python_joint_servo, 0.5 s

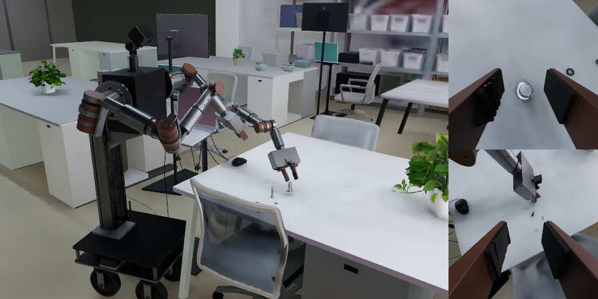R joints -19 72 42 -93 53 90 23, 526 -50 320, 43 44 -79, 72 -70 1, 36. L joints -142 -92 137 -44 -32 46 -5, 740 74 92, 48 -43 -77, -66 -75 1, 44. Camera 1027 -1680 875, -32 88 -34, 94 34 0
right.servo_j([-0.327, 1.256, 0.740, -1.625, 0.932, 1.563, 0.402])
right.gripper.move(0.036)
left.servo_j([-2.470, -1.610, 2.387, -0.776, -0.564, 0.805, -0.081])
left.gripper.move(0.044)

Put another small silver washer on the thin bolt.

right.gripper.move(0.034)
left.servo_j([-2.519, -1.611, 2.350, -0.763, -0.576, 0.892, -0.050])
left.gripper.move(0.043)
